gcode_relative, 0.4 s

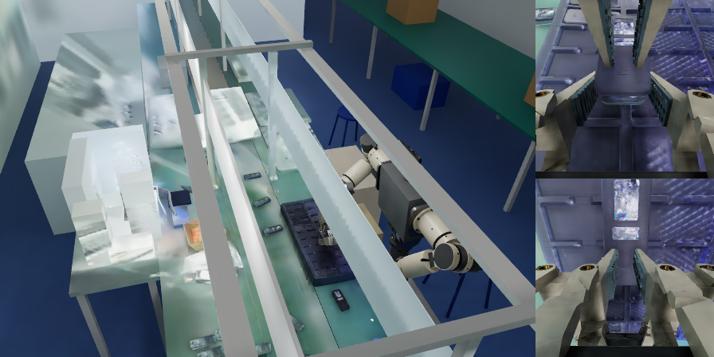R 349 -145 112, 1 1 -100, -100 -1 -1, 16. L 349 -125 84, 0 -70 -71, -100 -1 1, 45. Camera 1052 1438 1777, -19 -77 -60, -97 24 0

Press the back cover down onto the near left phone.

T1 G91 G1 X0.0 Y1.0 Z-8.6 A0.0 B0.0 C0.0 S16.4
T2 G91 G1 X0.0 Y0.0 Z0.0 A0.0 B0.0 C0.0 S32.6
